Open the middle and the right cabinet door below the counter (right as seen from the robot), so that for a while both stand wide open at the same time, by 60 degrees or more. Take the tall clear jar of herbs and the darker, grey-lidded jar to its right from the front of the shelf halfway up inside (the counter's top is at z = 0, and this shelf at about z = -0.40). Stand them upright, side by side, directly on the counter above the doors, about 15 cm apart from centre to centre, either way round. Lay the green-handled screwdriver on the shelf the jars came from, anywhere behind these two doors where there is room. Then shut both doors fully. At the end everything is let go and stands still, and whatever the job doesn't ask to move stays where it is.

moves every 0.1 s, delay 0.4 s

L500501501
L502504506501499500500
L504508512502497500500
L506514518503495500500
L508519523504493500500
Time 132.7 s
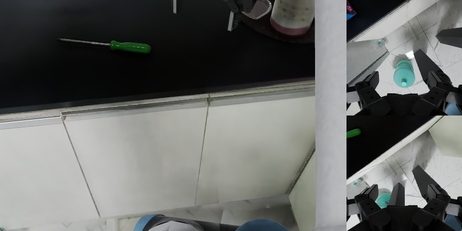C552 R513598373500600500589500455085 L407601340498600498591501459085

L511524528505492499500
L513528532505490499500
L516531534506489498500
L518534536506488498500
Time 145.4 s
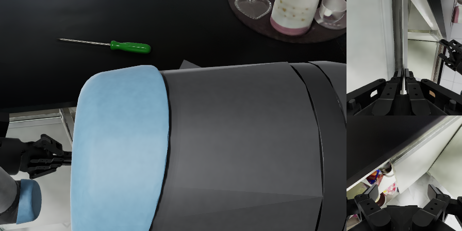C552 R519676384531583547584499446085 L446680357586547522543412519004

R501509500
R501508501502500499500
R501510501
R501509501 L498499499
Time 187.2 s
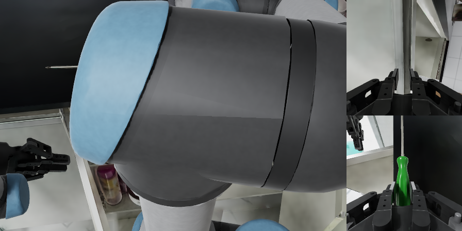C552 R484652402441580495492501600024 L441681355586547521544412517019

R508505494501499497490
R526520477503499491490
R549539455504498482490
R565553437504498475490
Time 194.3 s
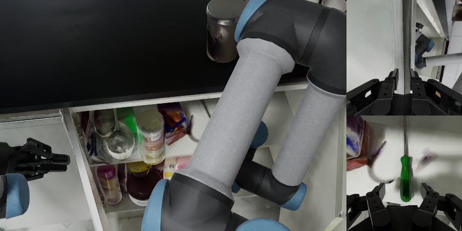C552 R538757421485584552596500527068 L441681355586547521544412517019

R464466472507509501500
R464466472507509501500
R464466472507509501500
R464466472507510501500
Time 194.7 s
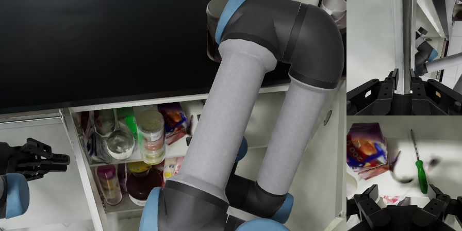C552 R525744412491579561599499516085 L441681355586547521544412517019

R464466472507510501500
R464465472507509501500
R477477483505505501500
R490489493502502500500
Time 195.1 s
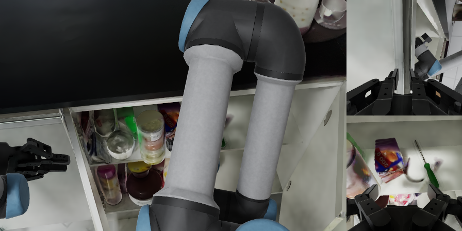C552 R512731403498572569600499504085 L441681355586547521544412517019

R501498501
hold
hold
hold
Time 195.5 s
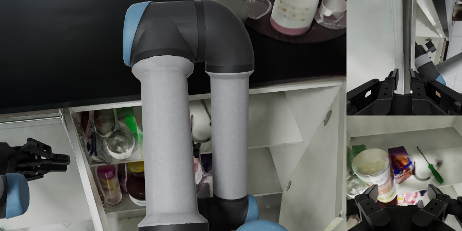C552 R501722394503567574600500495085 L441681355586547521544412517019

R485513506502494500500
R456541511506482501500
R444553509508477501500
R463536502505485500500
R489511499502495500500
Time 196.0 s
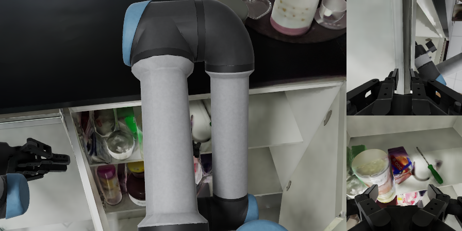C552 R500722395503567574600500496085 L441681355586547521544412517019

hold
hold
hold
hold
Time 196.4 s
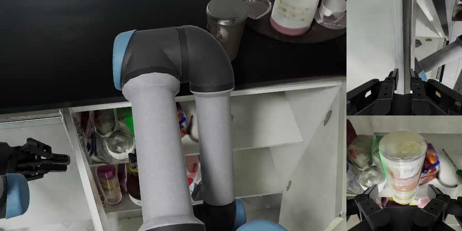C552 R486735398487562578599500516085 L441681355586547521544412517019

hold
R499505503
R499508507
R498510510
R498509510
R498509510
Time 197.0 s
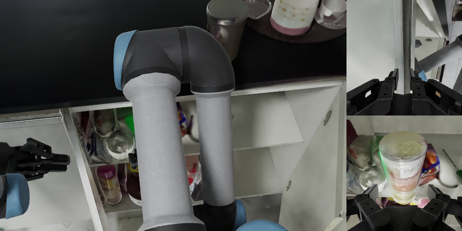C552 R486735398487561578599500516085 L441681355586547521544412517019

R499509510
R499510510
R499510510
R498510510
